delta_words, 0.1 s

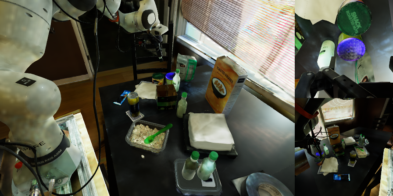R 88 428 904, 28 96 -1, 5 0 100, 87. Camera 629, -1 65 76, 100 1 0

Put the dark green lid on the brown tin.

done
